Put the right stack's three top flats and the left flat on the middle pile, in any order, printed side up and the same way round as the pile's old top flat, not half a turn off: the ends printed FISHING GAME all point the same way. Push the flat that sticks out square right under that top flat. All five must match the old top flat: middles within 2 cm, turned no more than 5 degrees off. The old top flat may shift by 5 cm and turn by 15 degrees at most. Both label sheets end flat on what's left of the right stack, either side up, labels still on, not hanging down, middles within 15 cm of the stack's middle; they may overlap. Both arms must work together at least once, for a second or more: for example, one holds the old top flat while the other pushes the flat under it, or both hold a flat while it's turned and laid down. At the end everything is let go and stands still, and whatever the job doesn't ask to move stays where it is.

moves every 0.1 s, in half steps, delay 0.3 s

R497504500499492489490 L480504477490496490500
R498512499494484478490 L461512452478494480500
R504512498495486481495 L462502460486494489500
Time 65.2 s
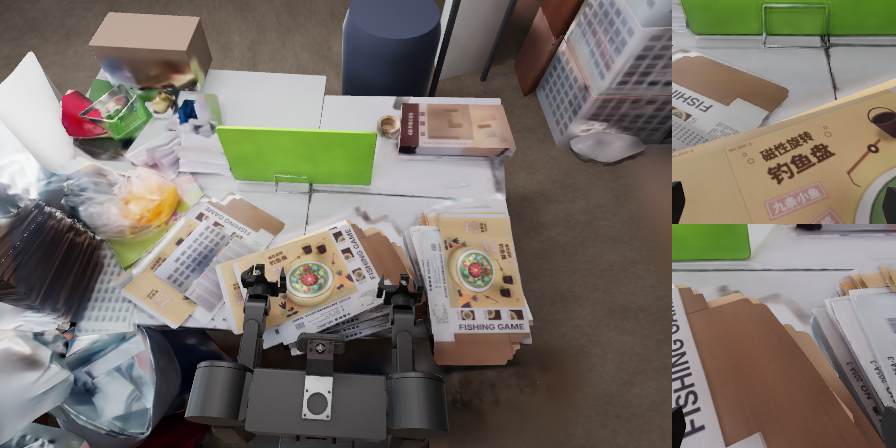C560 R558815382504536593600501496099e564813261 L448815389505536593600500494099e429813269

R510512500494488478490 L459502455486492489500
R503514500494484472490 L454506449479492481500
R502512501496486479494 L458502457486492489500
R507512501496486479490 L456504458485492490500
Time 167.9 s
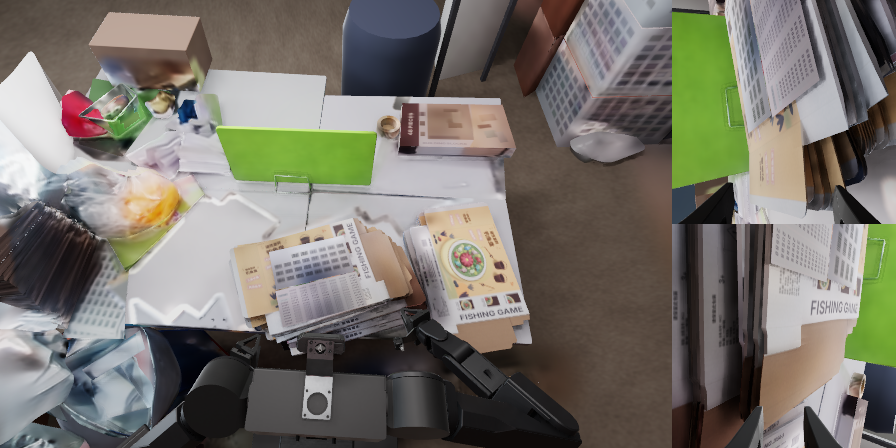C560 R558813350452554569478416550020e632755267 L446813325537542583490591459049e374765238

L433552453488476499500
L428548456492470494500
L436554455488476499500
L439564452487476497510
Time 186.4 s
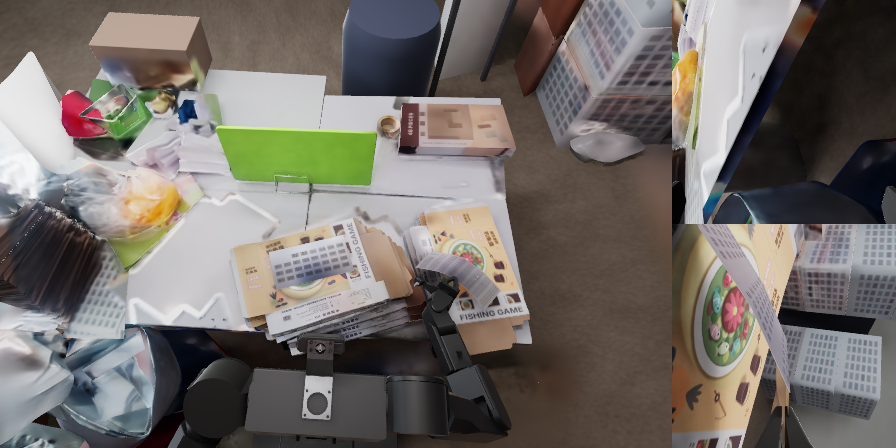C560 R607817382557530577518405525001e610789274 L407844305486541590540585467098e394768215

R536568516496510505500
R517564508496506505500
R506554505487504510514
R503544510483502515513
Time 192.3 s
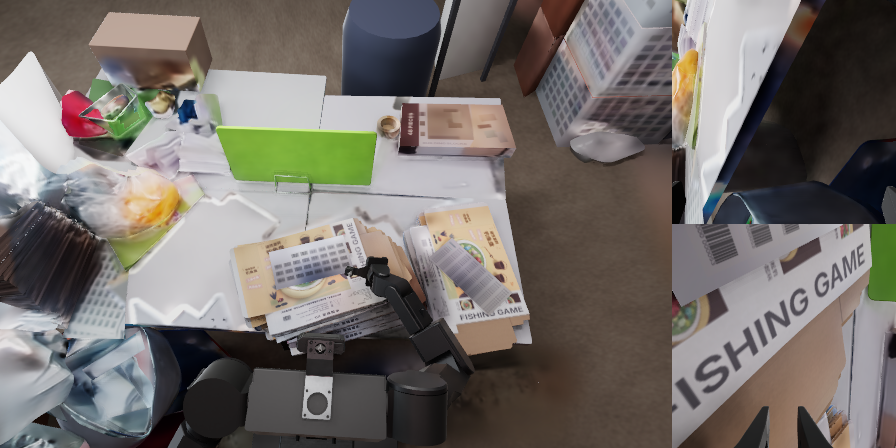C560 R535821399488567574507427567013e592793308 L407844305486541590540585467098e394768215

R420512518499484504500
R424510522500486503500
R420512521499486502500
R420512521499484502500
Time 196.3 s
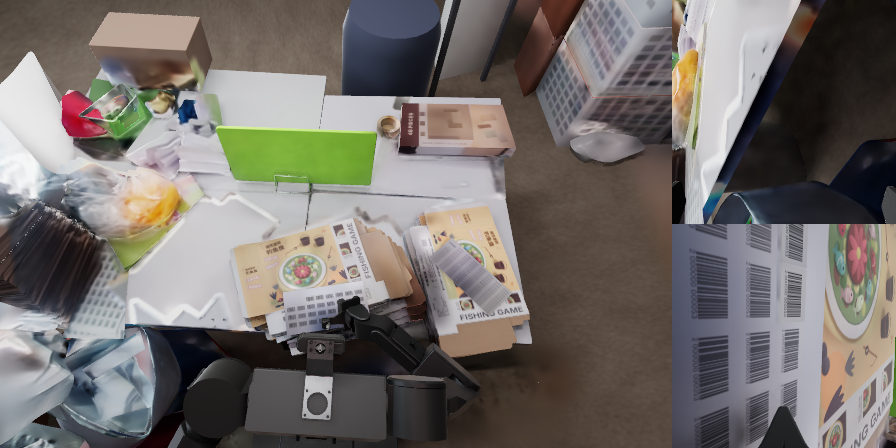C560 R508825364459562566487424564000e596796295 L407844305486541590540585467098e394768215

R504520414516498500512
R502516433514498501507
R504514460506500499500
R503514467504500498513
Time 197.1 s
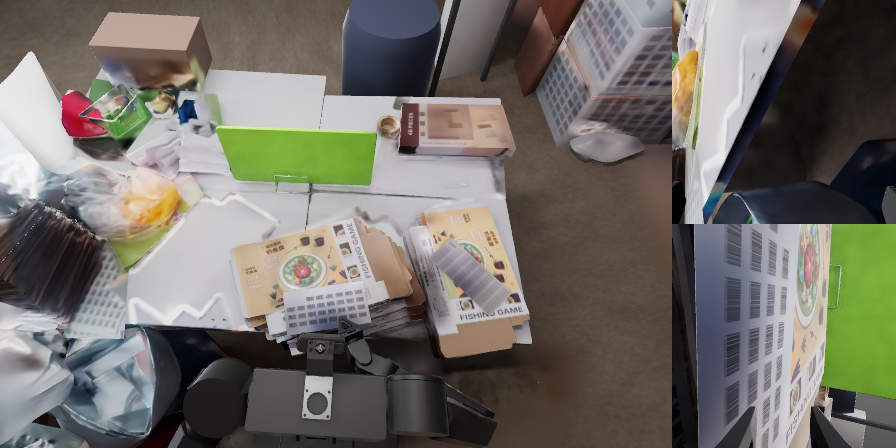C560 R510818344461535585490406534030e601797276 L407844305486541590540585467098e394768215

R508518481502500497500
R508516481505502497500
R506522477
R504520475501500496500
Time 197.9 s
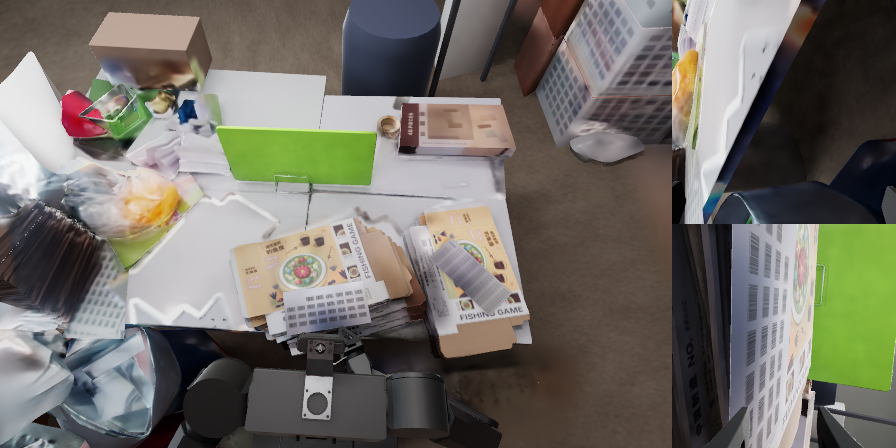C560 R510818337462528588490404526034e602796270 L407844305486541590540585467098e394768215

R504512495
R504512495
R504510495
R501504498
hold
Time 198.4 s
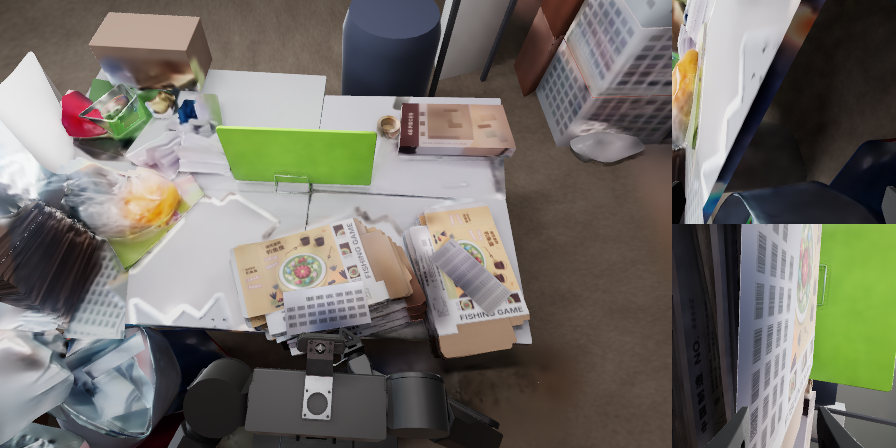C560 R511820336462529588489404527034e603796269 L407844305486541590540585467098e394768215

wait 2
R487516500513508505500
R472532501525514510500
R456562498515514510500
R452556506514510508500
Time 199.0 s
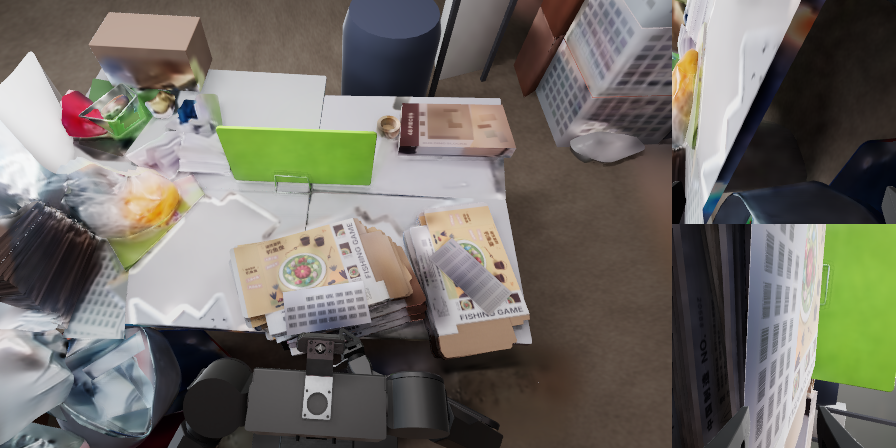C560 R511819336463525589490403523034e601797268 L407844305486541590540585467098e394768215

R474532510509506505500
R482524519
R483508528
R477498536
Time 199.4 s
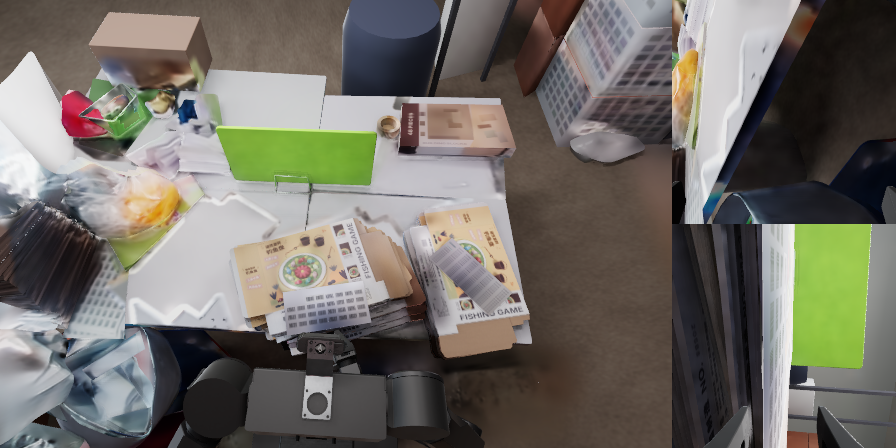C560 R506827337470510595496401509034e592803266 L407844305486541590540585467098e394768215

R480494535503502505500
R486494525
R490496523
R489492524
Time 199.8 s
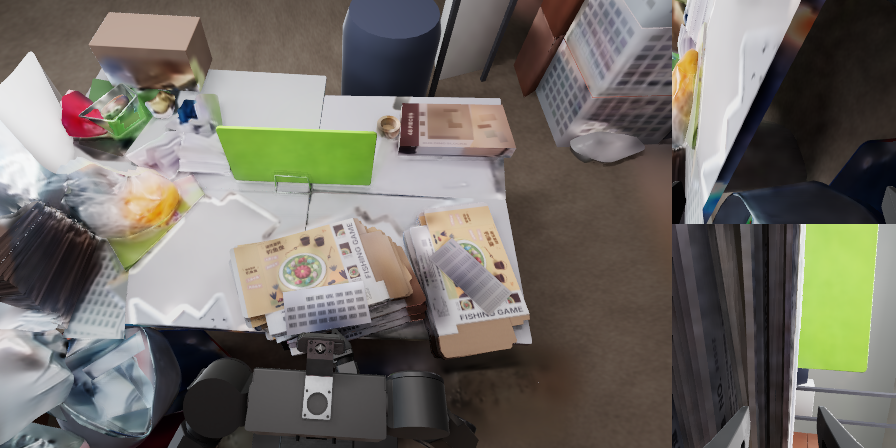C560 R504830339470510595495401509034e590804267 L407844305486541590540585467098e394768215

R488492529
R487490530
R488492529
R490490523
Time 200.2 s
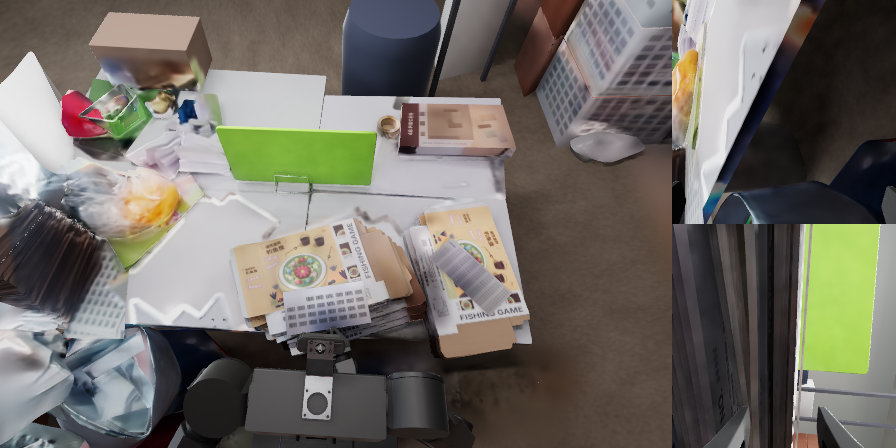C560 R503831341470510595495400509034e588805269 L407844305486541590540585467098e394768215

R492490517
R492490514500502503467
R492490514500502503467
R492488514502502504481
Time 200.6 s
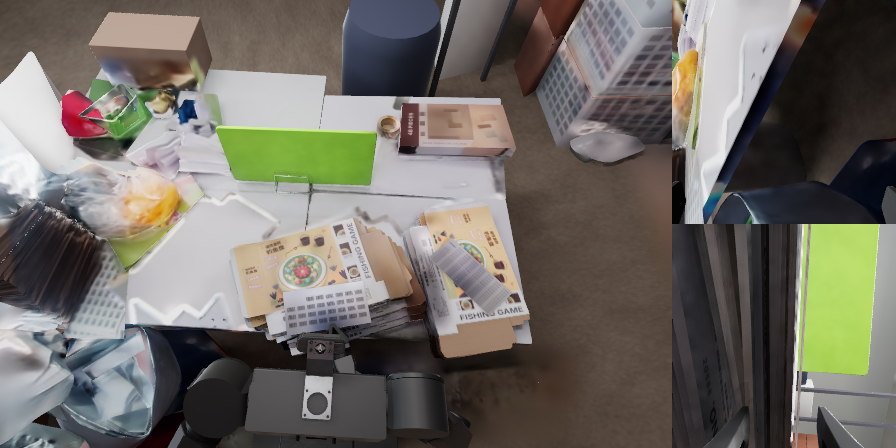C560 R503831344470509595496400508034e587806270 L407844305486541590540585467098e394768215

R492488514
R495494509
hold
hold
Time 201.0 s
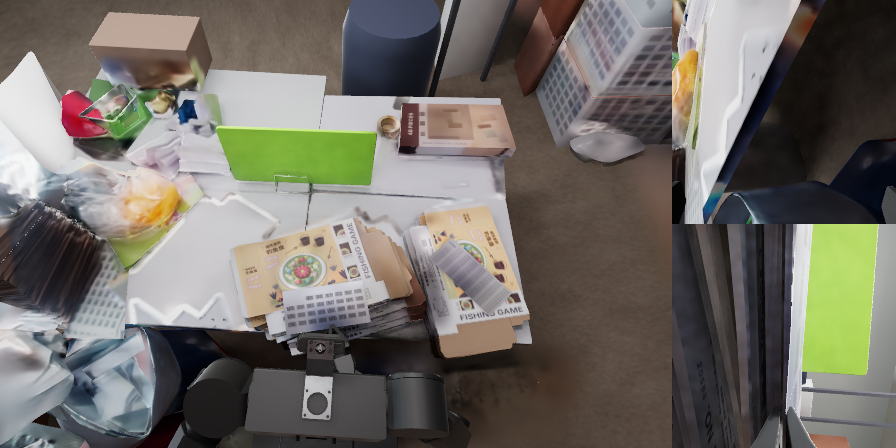C560 R502830345470509595496400508002e587806271 L407844305486541590540585467098e394768215

hold
hold
hold
hold
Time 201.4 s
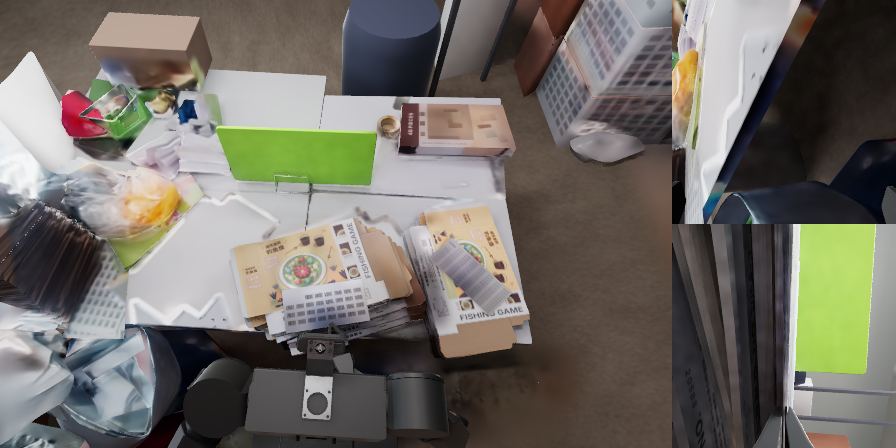C560 R502829345470508595497400508002e586806271 L407844305486541590540585467098e394768215

hold
R501480498
R500458497
R505426481
R511402466503500505500
R536410470503504505500
R556430480501510506500
R572458503500516503500
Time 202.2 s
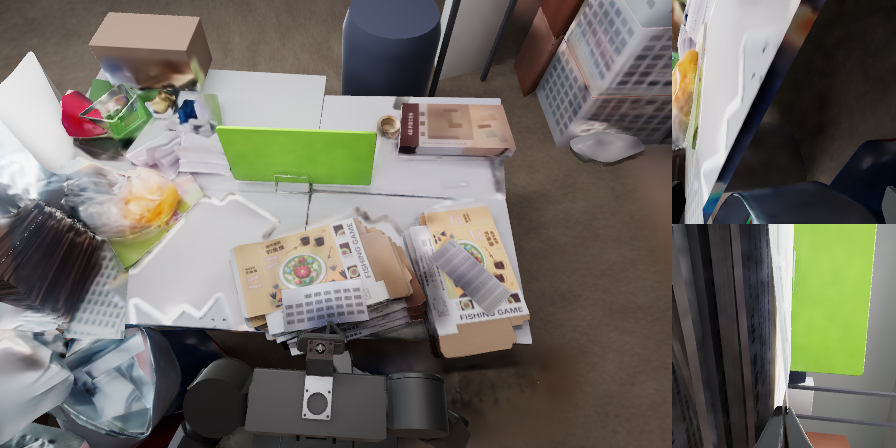C560 R501822345471511595495401510001e587806270 L407844305486541590540585467098e394768215

R577476512499516502500
R569492513497514500500
R573490514500516500500
R571492513497516500500
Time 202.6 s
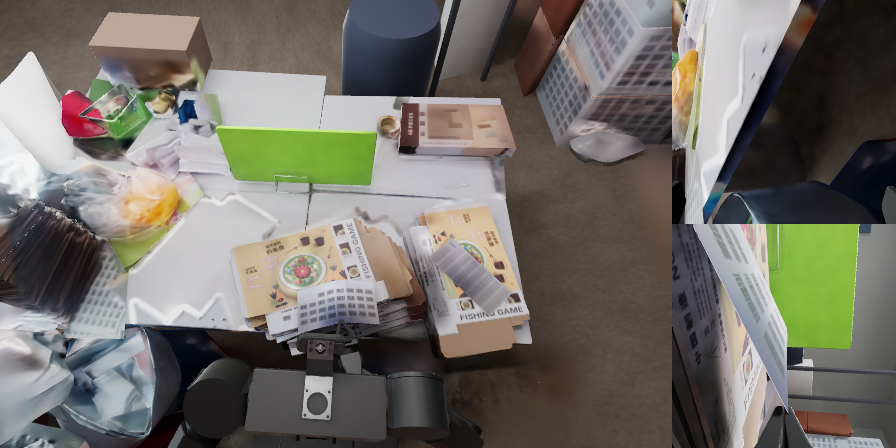C560 R509812343478510597499401510001e593802266 L407844305486541590540585467098e394768215

R567492512498514499500
R542490505501508498500
R533492503500506500500
R534492501499506502500
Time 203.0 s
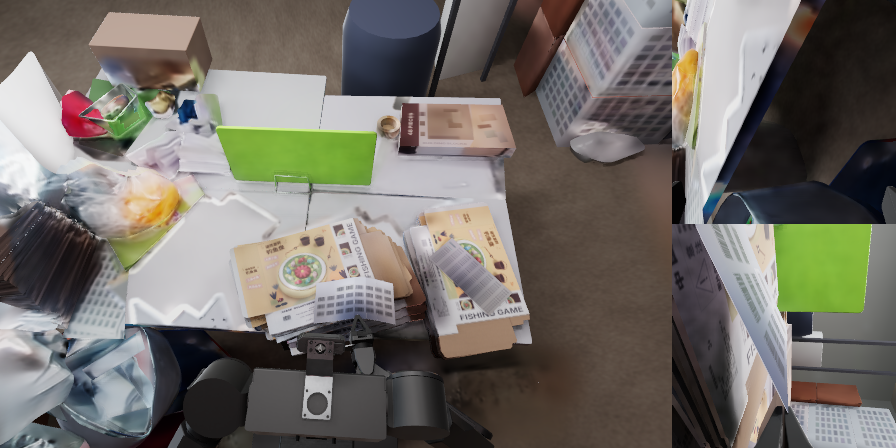C560 R524812347490514598501401514001e598799264 L407844305486541590540585467098e394768215

R538490504501508498500
R532492502501506498500
R523494500
R524494498500504500500
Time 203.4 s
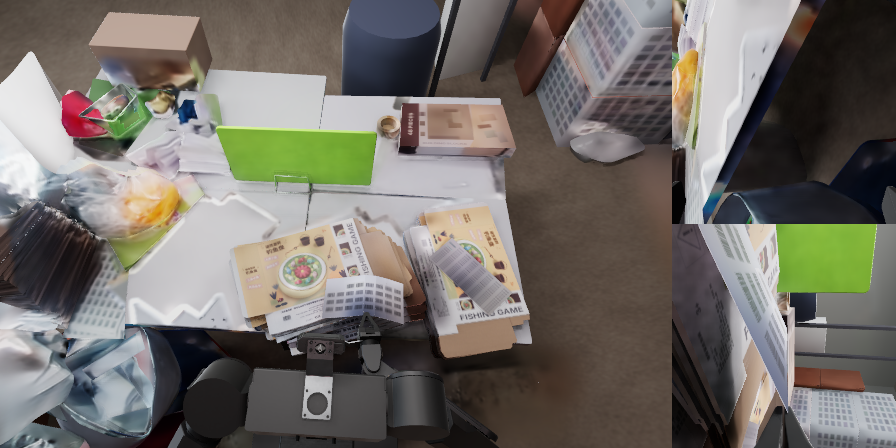C560 R531812349496516599502401516001e601797263 L407844305486541590540585467098e394768215

R524494498
R520492498500502500500
R521492499501502498500
R517492498
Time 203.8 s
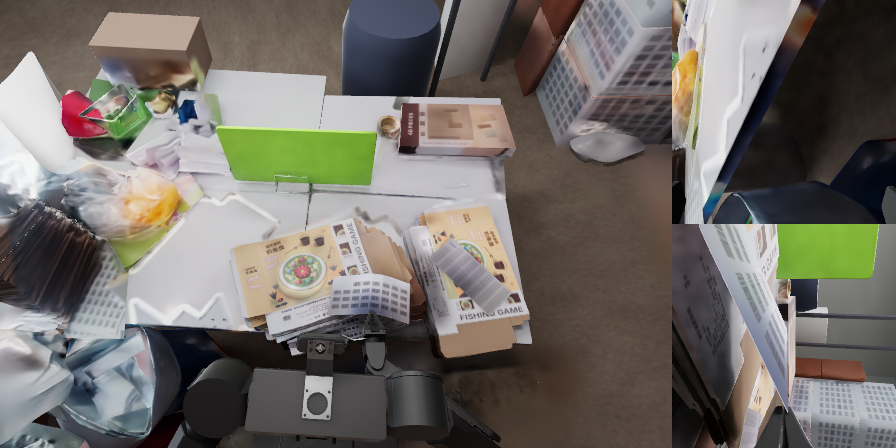C560 R535812350499516599503401516001e602796263 L407844305486541590540585467098e394768215

R511494496
R508496493
R507496495
R507496495
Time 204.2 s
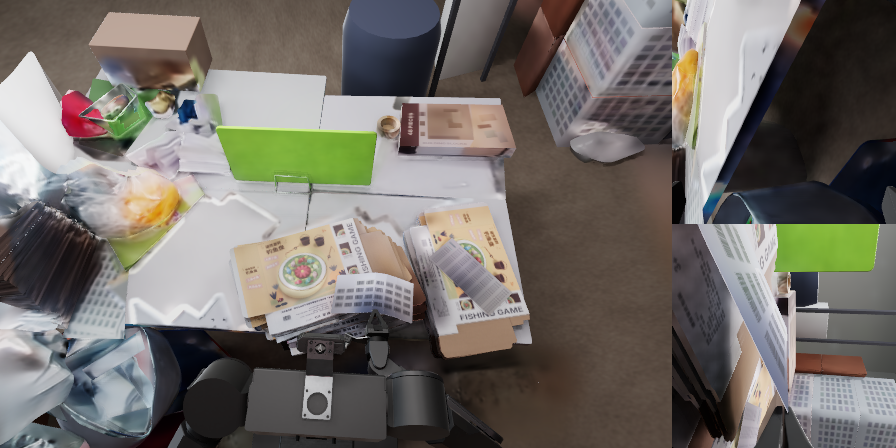C560 R537811351501516599503401516001e603795263 L407844305486541590540585467098e394768215

R505494497
R502496497
hold
hold
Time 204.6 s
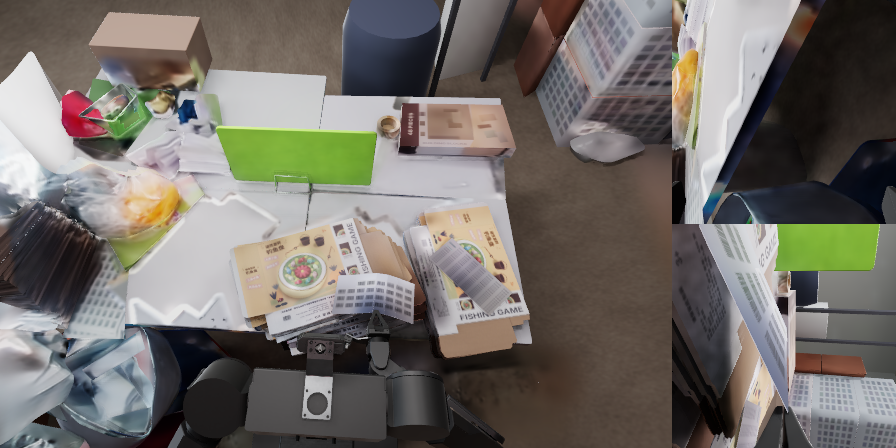C560 R538811351501516599502401516001e604794263 L407844305486541590540585467098e394768215

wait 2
R527502511497510500500
R557506522496516502500
R572506528497520500500
R551510519497512498500
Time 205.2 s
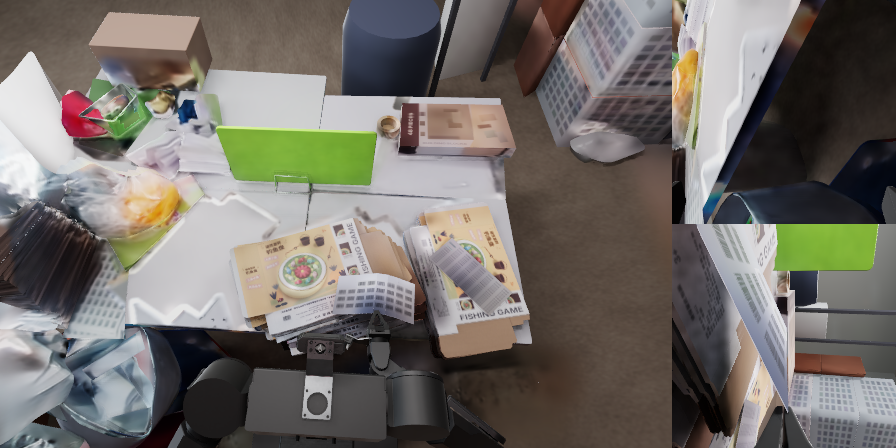C560 R539811350502516599503401516001e605794262 L407844305486541590540585467098e394768215

R548516520494512498500
R560518524493516499500
R578514530496520499500
R554512522497514498500
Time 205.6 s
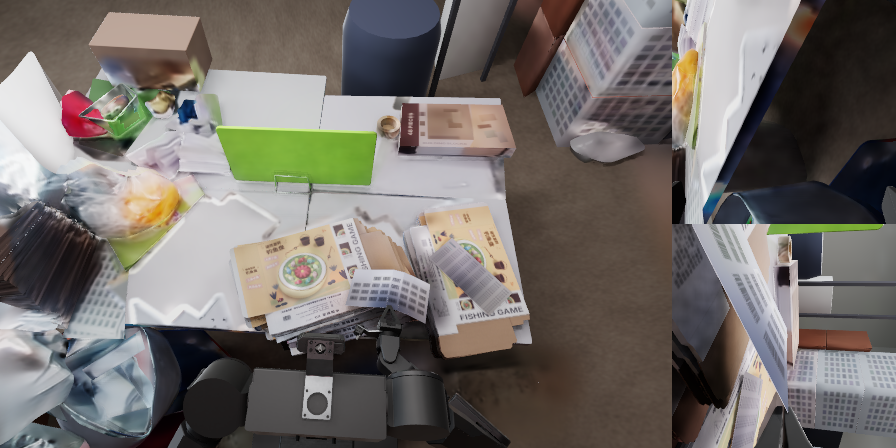C560 R549811354511518598507402518001e607792262 L407844305486541590540585467098e394768215

R553510523497514498500
R562512528496516499500
R579510536497520498500
R557506527498514496500
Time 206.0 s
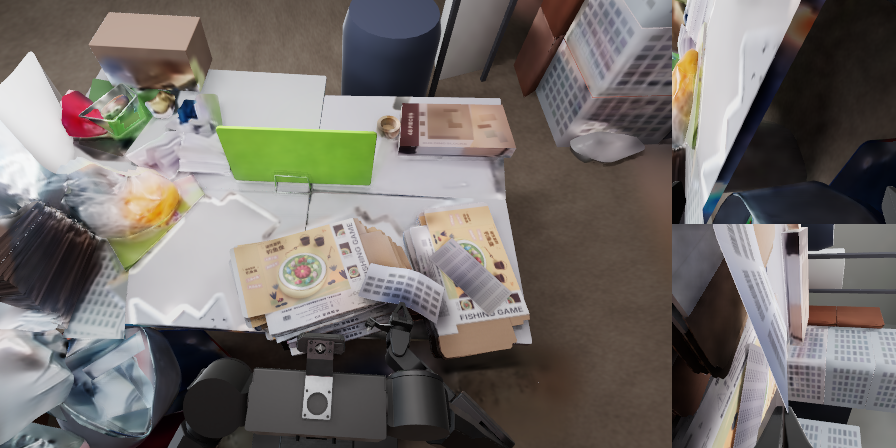C560 R560813358521522595509403521001e609790261 L407844305486541590540585467098e394768215

R553508526497514498500
R562512528494518501500
R580510534497522498500
R556506526498514496500
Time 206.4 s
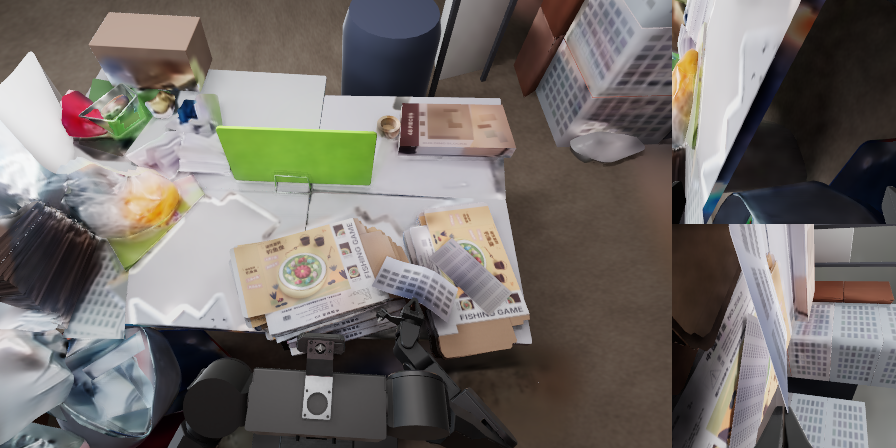C560 R571815362530525592512403522001e610789262 L407844305486541590540585467098e394768215

R556510523496514499500
R565512528494518501500
R581506536497522498500
R557504527498514499500
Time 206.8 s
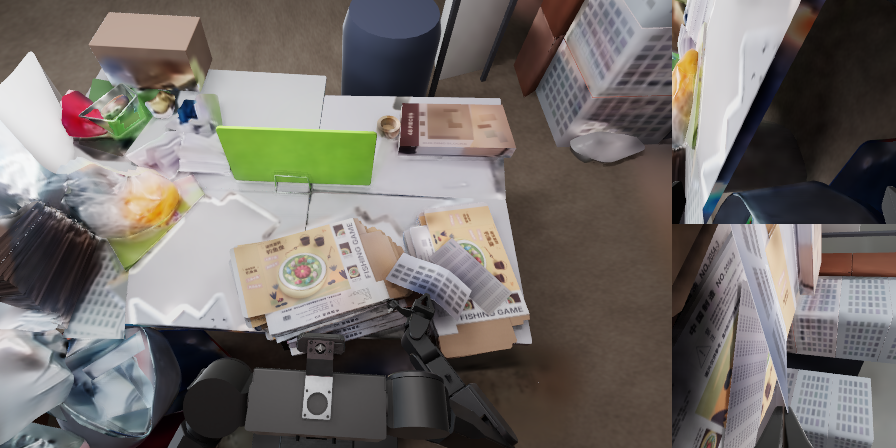C560 R582816366540527588515404523001e611788264 L407844305486541590540585467098e394768215

R556508523496514499500
R564512525494518501500
R580508534497522498500
R556506526498514499500
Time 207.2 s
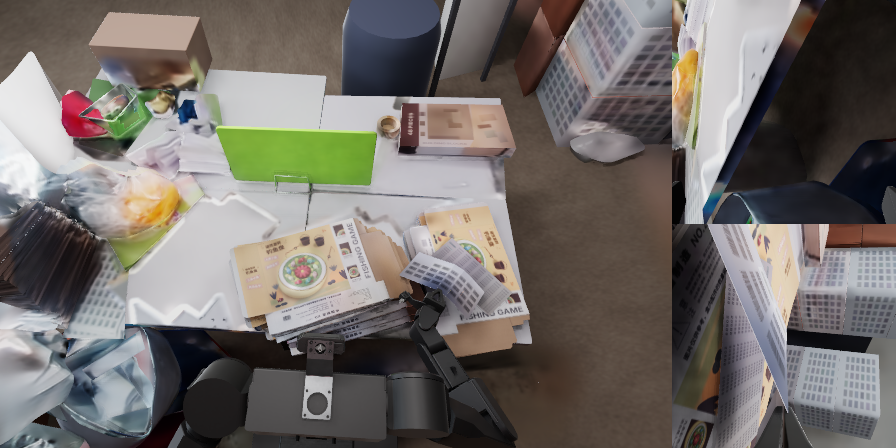C560 R593818371549530582518405524001e611788267 L407844305486541590540585467098e394768215

R552518521494514501500
R560526521493516502500
R565520528497518500500
R551540522499514502500
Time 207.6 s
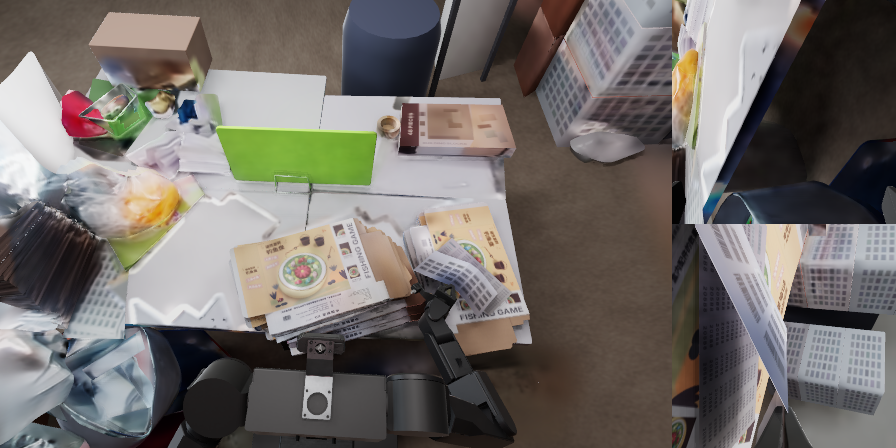C560 R604819375557531576520405524001e612787270 L407844305486541590540585467098e394768215

R539566515496508502500
R521562506495506503500
R508552503488504509514
R501542508483502515514
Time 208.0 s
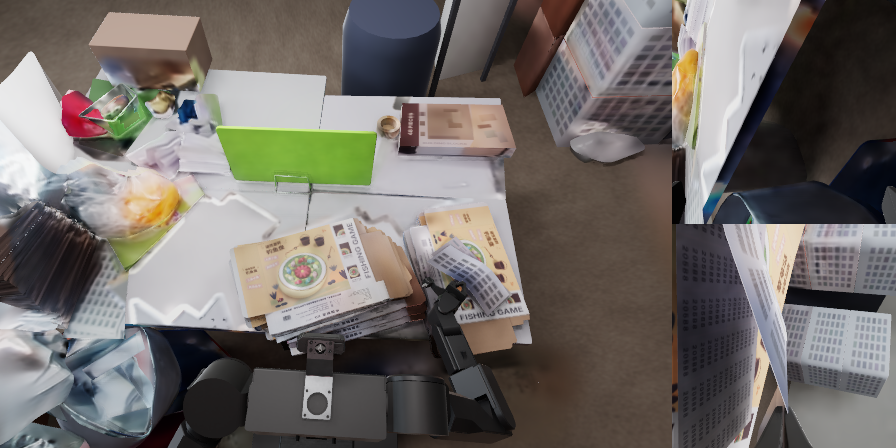C560 R615821379563532571521405524001e612787273 L407844305486541590540585467098e394768215

R502536514476502524528
R506530515473502527518
R511518519476502524524
R520518516474502523516
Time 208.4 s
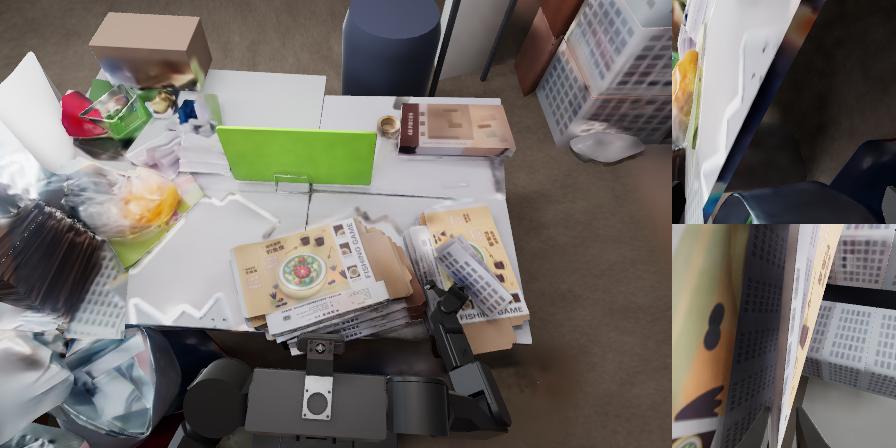C560 R618833379561545566529411534017e611788276 L407844305486541590540585467098e394768215

R503508492486504512509
R485498470
R456500456
R447496454
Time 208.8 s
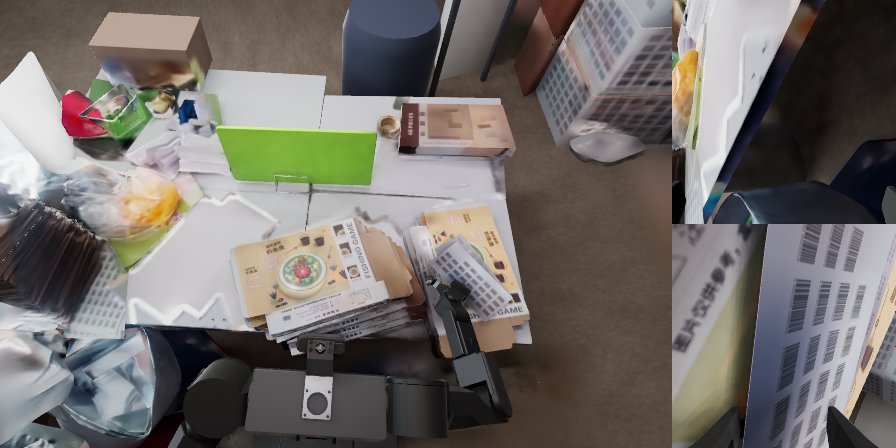C560 R618838381551566555544425549044e612787280 L407844305486541590540585467098e394768215

R453454463503496502514
R459424465503496502514
R467402454504496501540
R469400443504498501540
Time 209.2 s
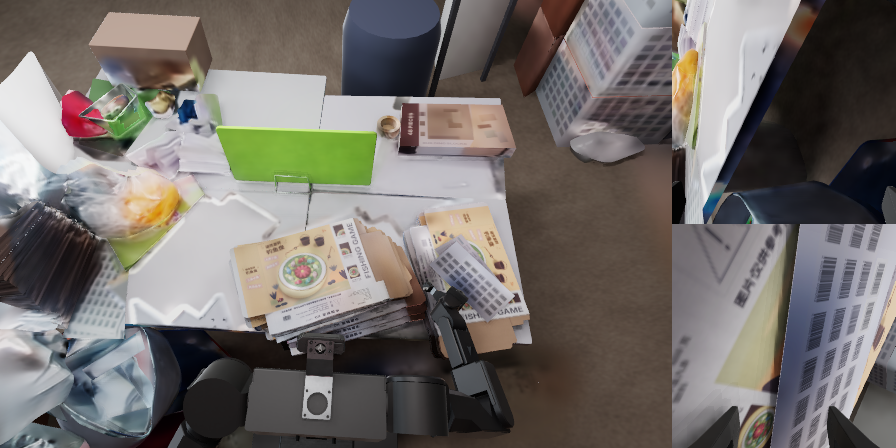C560 R614838373552567553545426550044e612787275 L407844305486541590540585467098e394768215

R474440462503496500530
R483476492504494501511
R495498503
hold
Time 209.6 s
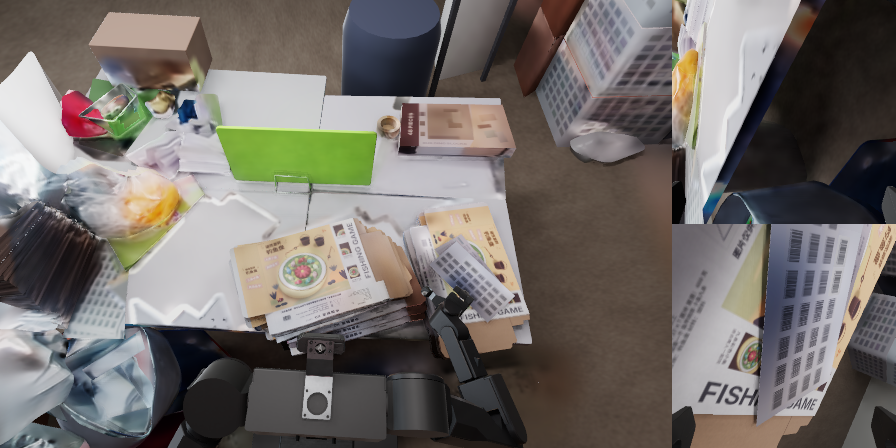C560 R607822361552567553546426549093e616783265 L407844305486541590540585467098e394768215

hold
hold
hold
hold
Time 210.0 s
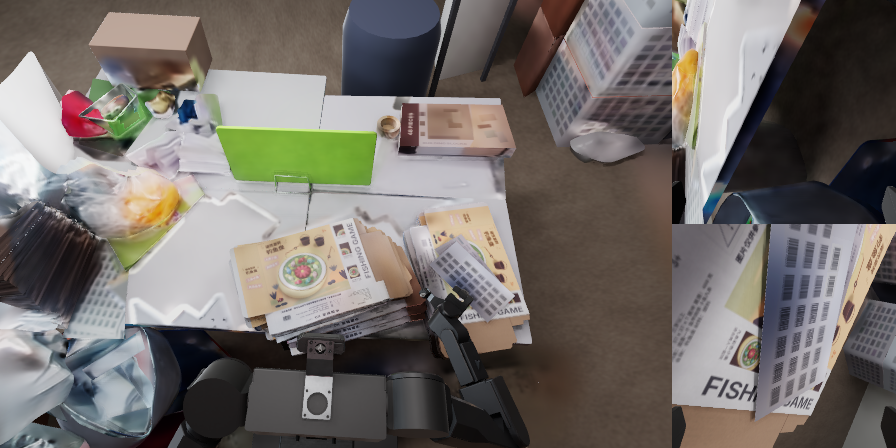C560 R606820361551567555545426549099e617782264 L407844305486541590540585467098e394768215

hold
hold
hold
hold
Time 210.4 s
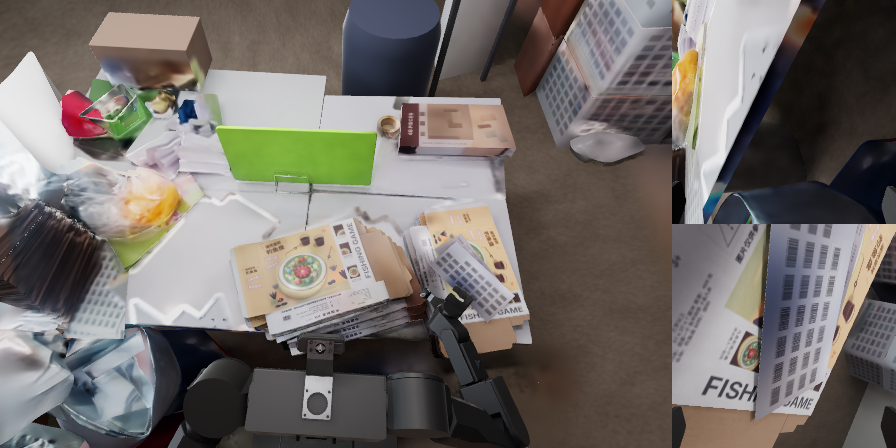C560 R606820361551567555545426549099e617782264 L407844305486541590540585467098e394768215

hold
hold
hold
hold
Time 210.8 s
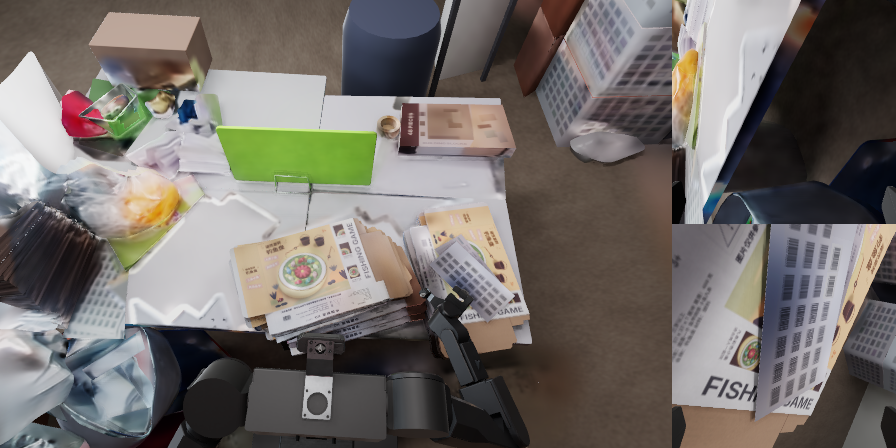C560 R606820361551567555545426549099e617782264 L407844305486541590540585467098e394768215

done
